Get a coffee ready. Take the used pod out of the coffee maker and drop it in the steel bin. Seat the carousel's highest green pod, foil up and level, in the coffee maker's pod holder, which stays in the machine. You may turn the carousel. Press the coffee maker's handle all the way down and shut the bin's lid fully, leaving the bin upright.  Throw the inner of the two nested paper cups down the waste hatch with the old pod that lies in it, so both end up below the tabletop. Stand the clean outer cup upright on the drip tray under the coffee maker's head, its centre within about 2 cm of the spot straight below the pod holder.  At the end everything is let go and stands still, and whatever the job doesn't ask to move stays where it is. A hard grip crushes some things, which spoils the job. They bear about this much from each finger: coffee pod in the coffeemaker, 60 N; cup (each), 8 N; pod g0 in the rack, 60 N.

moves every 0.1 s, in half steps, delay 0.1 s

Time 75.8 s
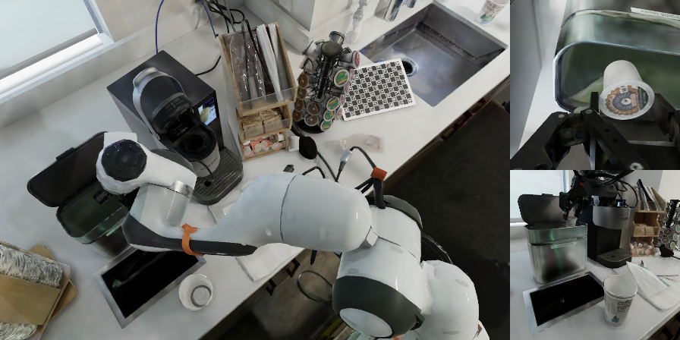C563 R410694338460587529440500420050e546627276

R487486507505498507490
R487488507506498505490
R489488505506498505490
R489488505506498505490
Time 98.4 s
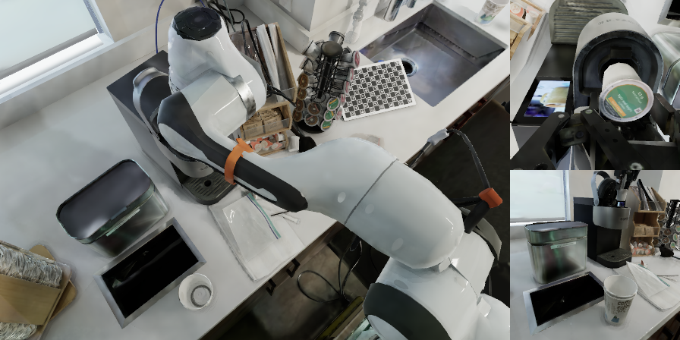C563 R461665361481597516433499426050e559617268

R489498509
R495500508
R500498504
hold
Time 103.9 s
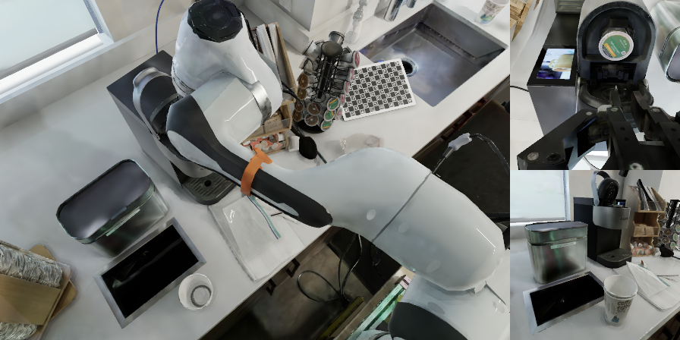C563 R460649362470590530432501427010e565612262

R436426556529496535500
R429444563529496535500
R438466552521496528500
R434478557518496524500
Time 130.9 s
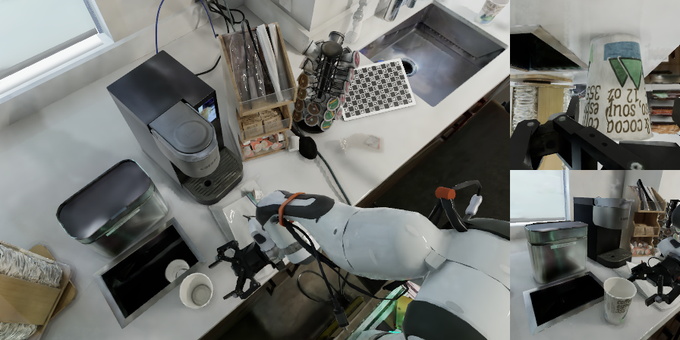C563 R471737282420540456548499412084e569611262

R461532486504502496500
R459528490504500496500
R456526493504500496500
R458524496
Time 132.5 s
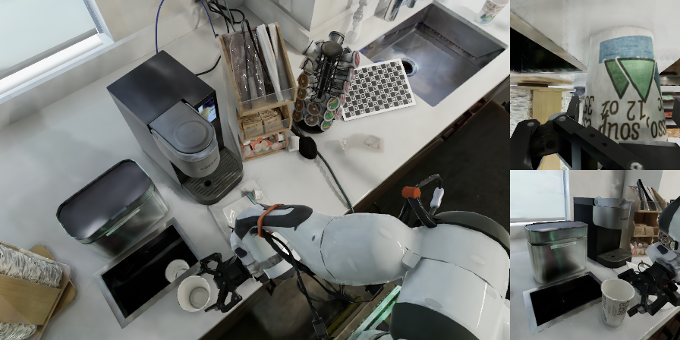C563 R459740274419541457546499411084e564614265

R492514503
R494508501
hold
hold
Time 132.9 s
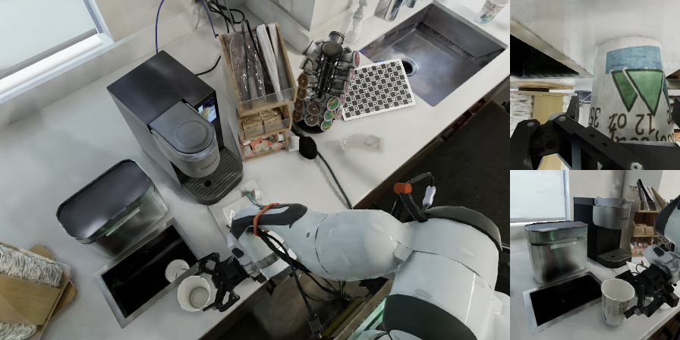C563 R457742275420542458546500411084e562615267

R502496500
R502496500
R504496500
R504496500
R504496500
R504496500
R504496500
R504496500
R500496498
R499496494
R497498492
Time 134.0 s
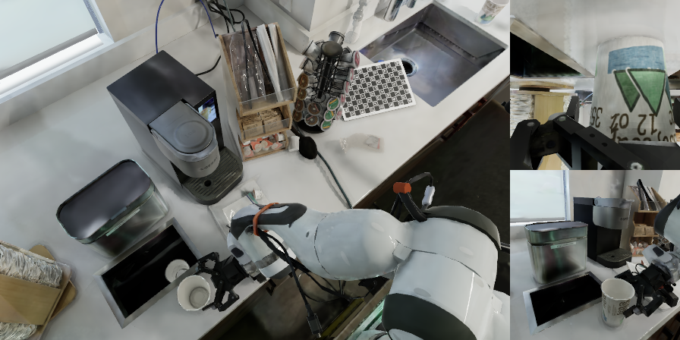C563 R457742275420542458546500411084e562615267

R495500489
R493500489
R491500489
R493500491
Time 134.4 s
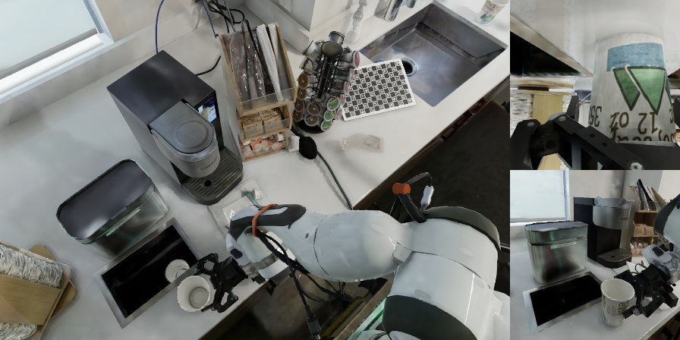C563 R456742274420542458547500411084e562615267

R494500495
hold
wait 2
R498500500500500498495
R498500500500500498495
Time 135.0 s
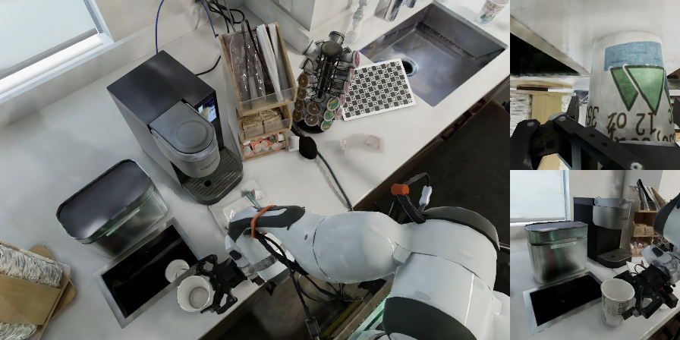C563 R456742273420542458547500412084e562615266

hold
hold
hold
hold
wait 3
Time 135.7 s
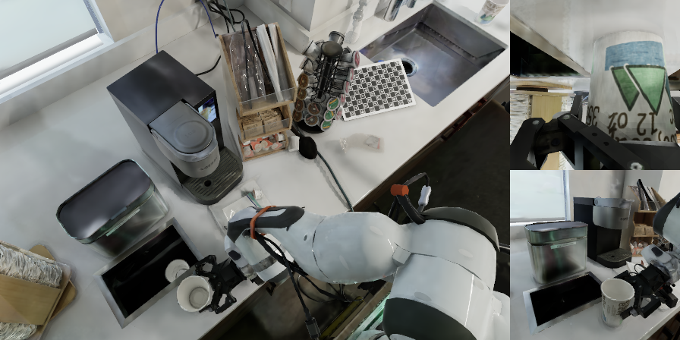C563 R456742273420543458547500412079e562615266

hold
R500492500
R500486500
R500476498
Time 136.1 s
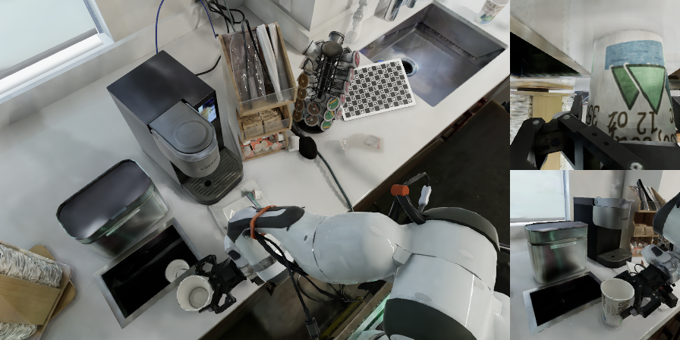C563 R456741273420543458546500411079e562615266

R502468498
R504452496
R507440495
R511424493
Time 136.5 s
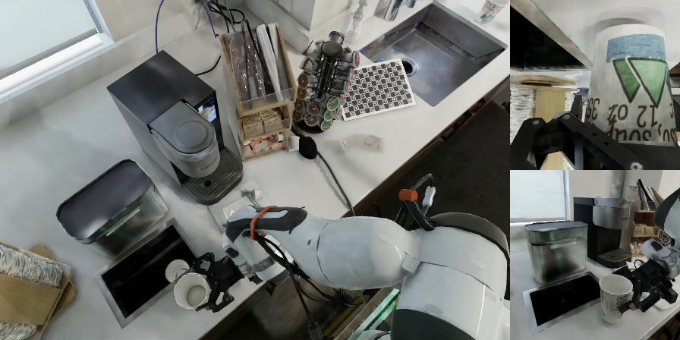C563 R454737274419543459545500411079e564613262

R515412490
R523408496500498502500
R530410503
R542430522498502502500
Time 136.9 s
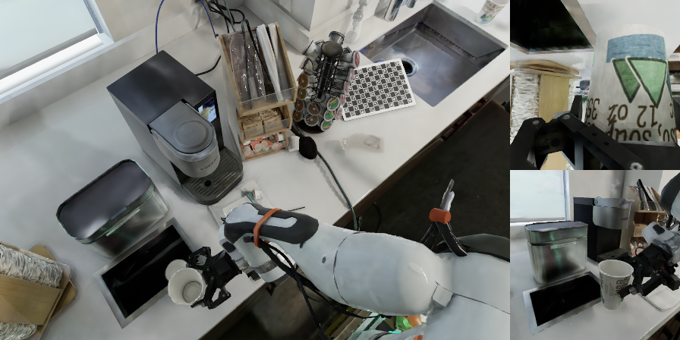C563 R453725276419544460544501410079e569610253

R552450544496506502500
R567472573496512502500
R575486592494516503500
R580494603494518503500
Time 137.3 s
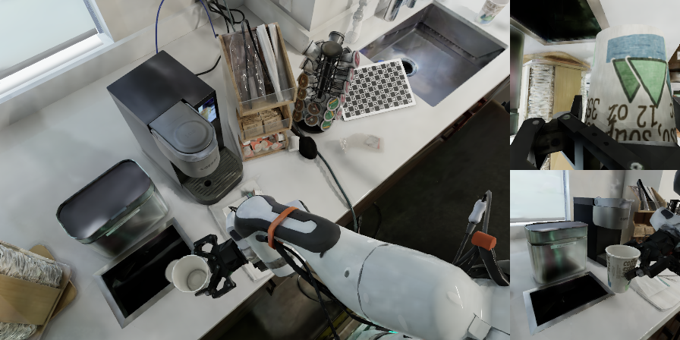C563 R458717284417545466539501408079e574607246

R580498605494518503500
R576498604496516504500
R574496602495516506500
R570496602495516506500
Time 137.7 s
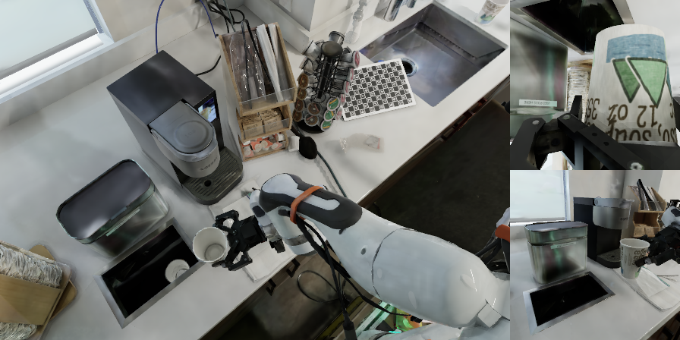C563 R469717302414545477526501404079e576607247

R568496604495516506500
R563496605495516506500
R559498607495516506500
R549504608495514506500
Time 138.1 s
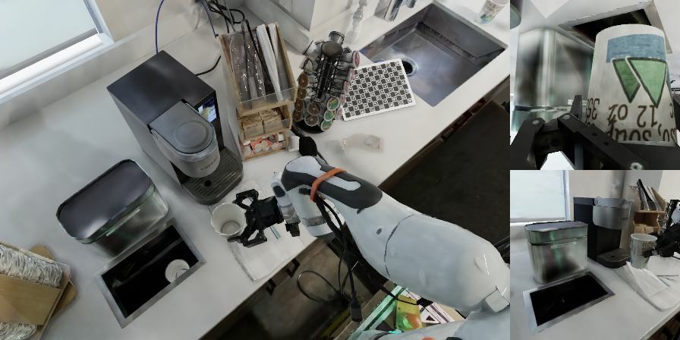C563 R479716319411545488514502401079e577607249

R539510611495514506500
R523518611494512503500
R510524614494512503500
R494532616496512502500
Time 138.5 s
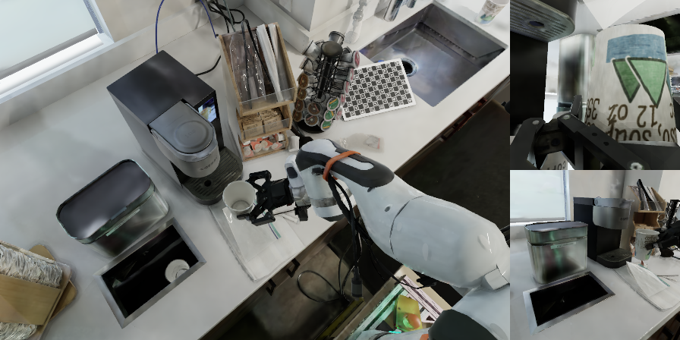C563 R485715335410543497504501400079e578608255

R484540619496514502500
R476542610498512502500
R476540600498512502500
R481536583498510502500
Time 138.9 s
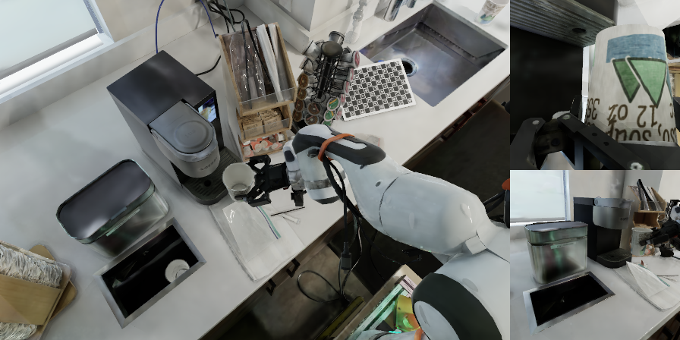C563 R483717349410543503497501400079e576611265

R485532565498508502500
R489528547
R493524533
R496522524
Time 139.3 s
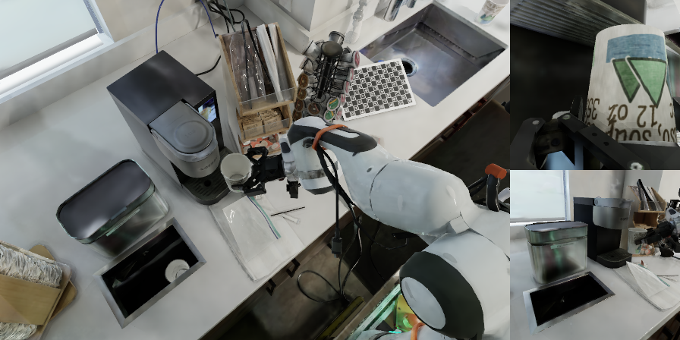C563 R481719358410543506493501400079e574614271

R496520516
R499520512
R499520510
R501520510
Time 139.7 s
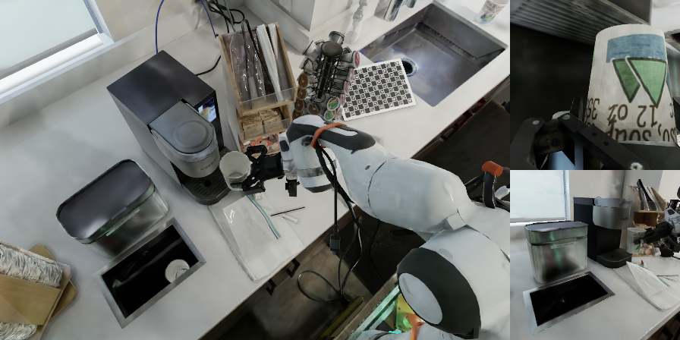C563 R480719359410543507493500400079e574614273

R501518510
R501512508
R501506506
R502500504
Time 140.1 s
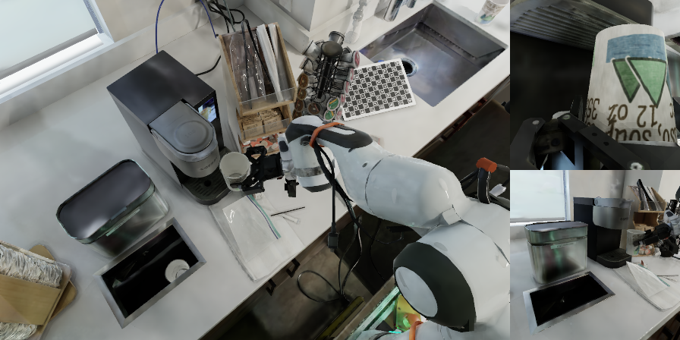C563 R480722360410543506492499400079e574615274

hold
R502496498
R502498496
R502498496
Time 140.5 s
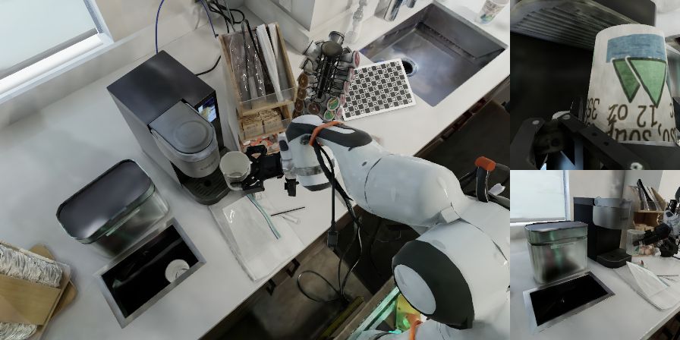C563 R480722361410543507492499400079e574616275

R502498496
R500498496
R500498496
R500498496
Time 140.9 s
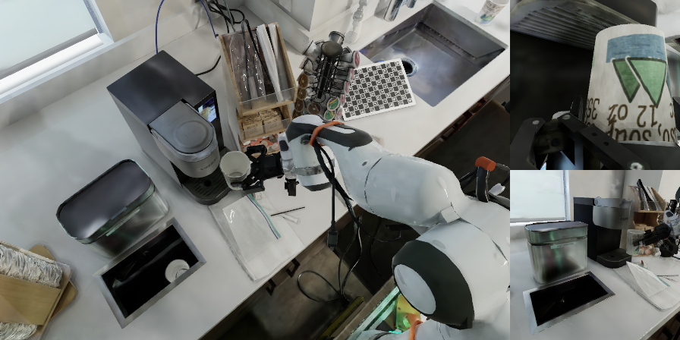C563 R480722361410543507492500400079e574616275

R501498494
R478502498
R456504499
R438508502
R425512508
R418516514
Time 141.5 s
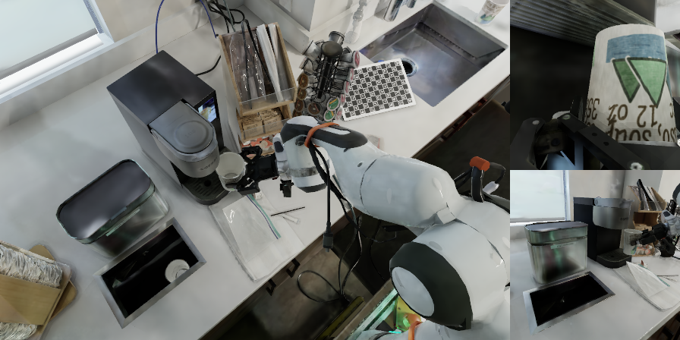C563 R475721359409542506493500400079e572616275

R418520520
R421520522
R427520523
R447518523
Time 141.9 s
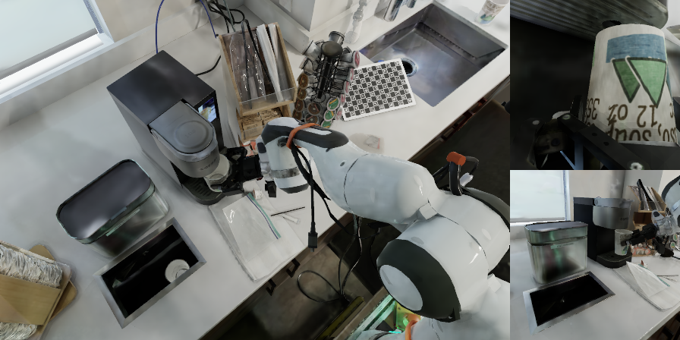C563 R464722359410542506494501400079e568619279

R456518522
R462520520
R470518517
R474520515
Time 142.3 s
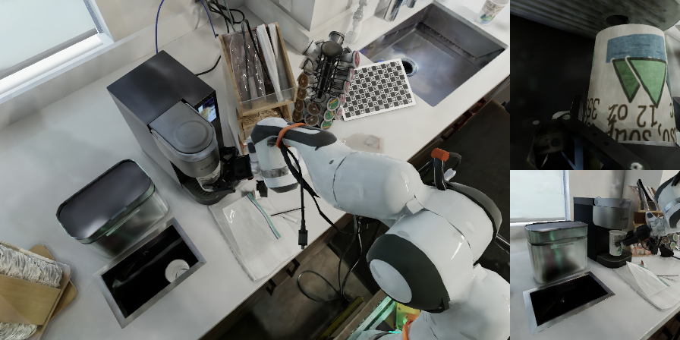C563 R459724360410542506494501400079e566621282

R478524514
R482520514
R487522513
R489522513
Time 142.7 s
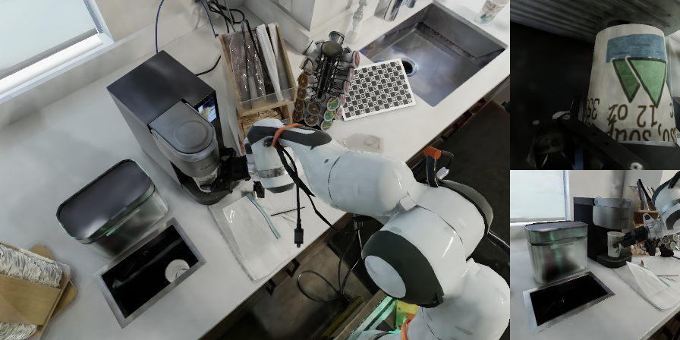C563 R457726360410542506494500400079e565623283

R489520511
R491522511
R491524511
R491522511
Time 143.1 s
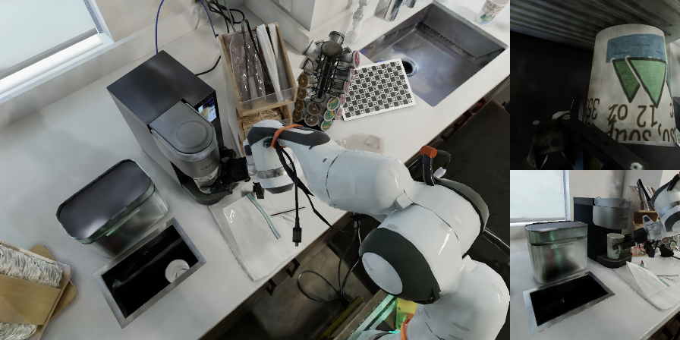C563 R457729361410542506493500400079e564624285

R491518511
R491512511
R491508511
R491506511
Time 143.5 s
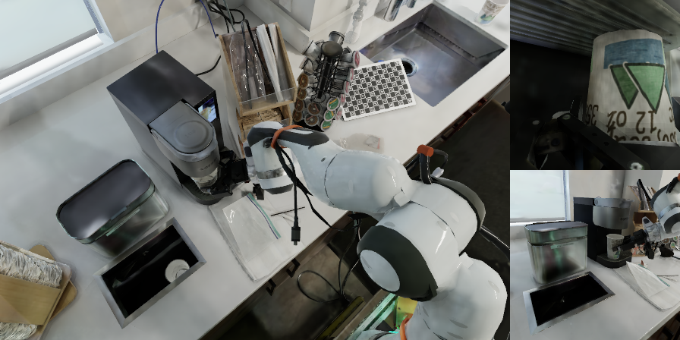C563 R457730361410542506493500400079e564625286

R491506511
R491506509
R495504508
R500502504
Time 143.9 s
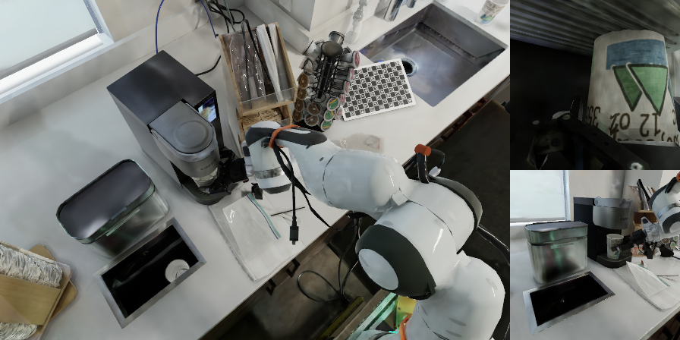C563 R455731361410543506493500400079e563625286

R502500504
hold
hold
hold
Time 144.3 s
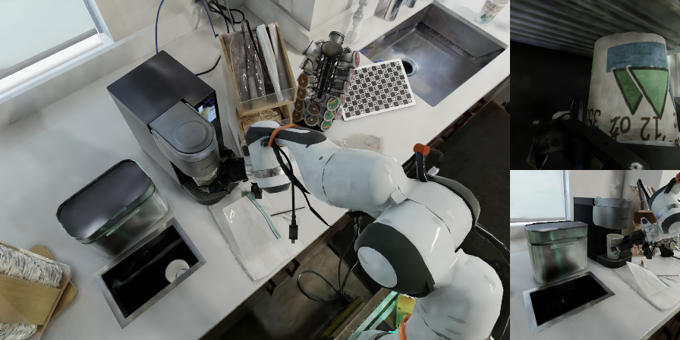C563 R455731362410543507492500400079e563626287

hold
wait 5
R502500496500500500505
R502500496500500500505
hold
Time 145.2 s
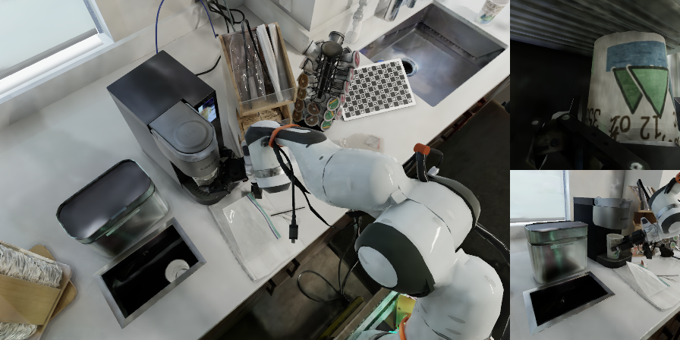C563 R455731362410543507492500400082e563626287

hold
hold
hold
hold
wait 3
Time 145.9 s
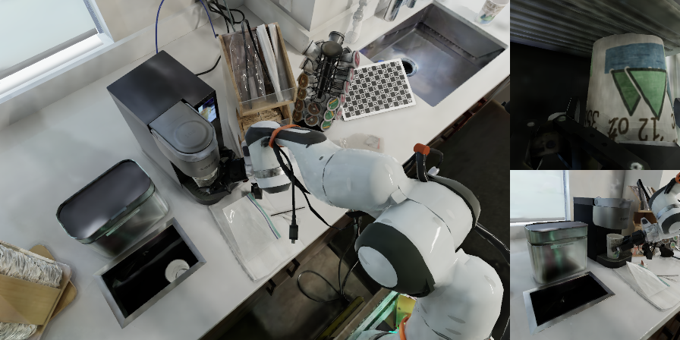C563 R455731362410543507492500400084e563626287

R506496497
R513496495
R521496494
R527494493
R531494491
R533492491
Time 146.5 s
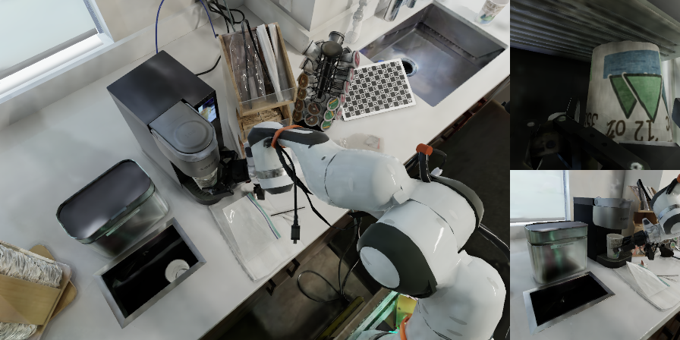C563 R458732362410543508492500400084e564625286

R535490490
R537486490
R552480487
R566474487
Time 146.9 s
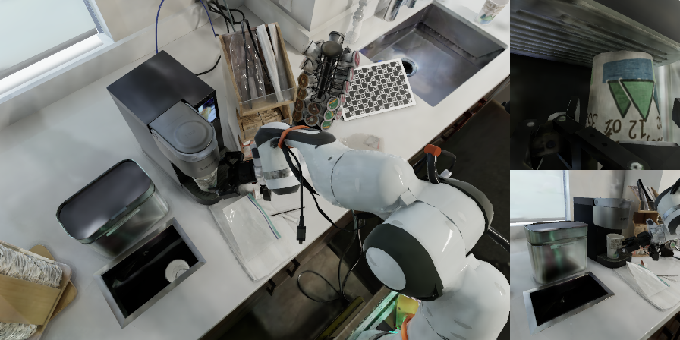C563 R463732362411544508491500400084e566623285

R576470486
R576470486
R566472483500494502500
R554474482498494502500
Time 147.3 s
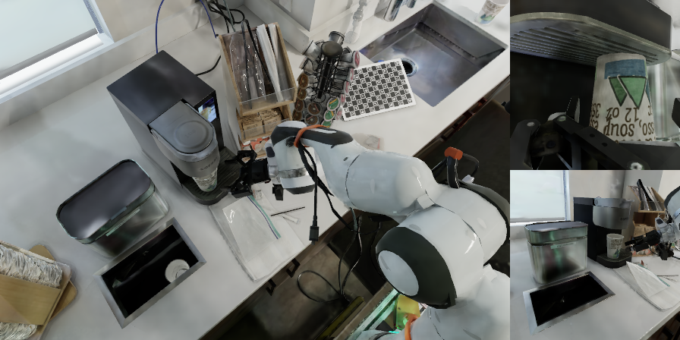C563 R473730362410543510490500401084e570620282

R544476480498494502500
R536478484498494502500
R528480485498494502500
R530478485498494502500
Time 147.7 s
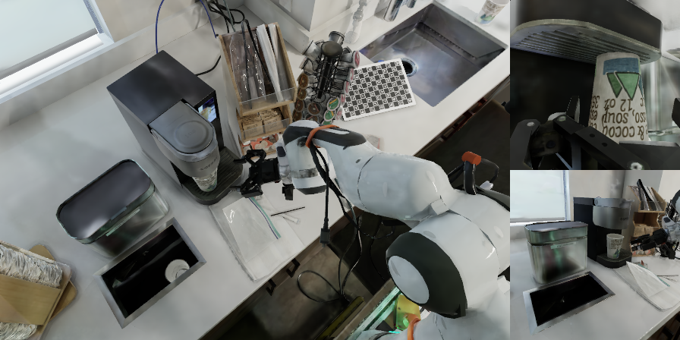C563 R479728361410543510490501401084e573618278

R532474485496494502500
R526476487496494502500
R519480490496496502500
R509486489494496501500
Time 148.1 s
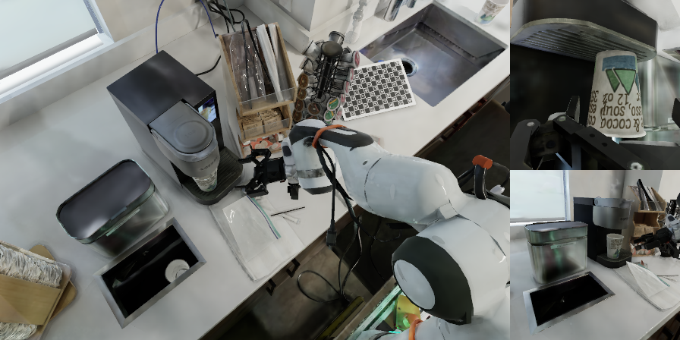C563 R483726361410543510490502400084e574616276

R505490488494496501500
R503490490494496501500
R503490490494496501500
R503490494494496501500
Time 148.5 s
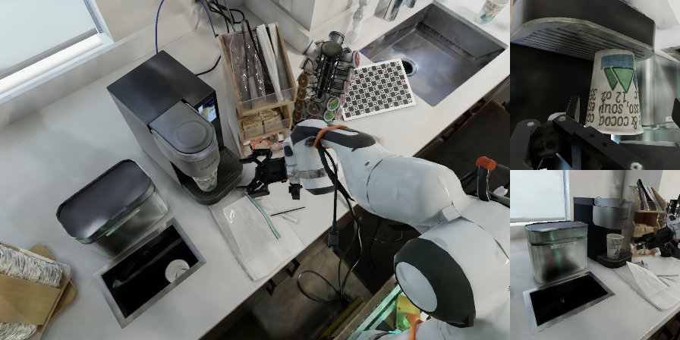C563 R484725360410543509491502400084e575616275

R502494496
R500496498
hold
hold
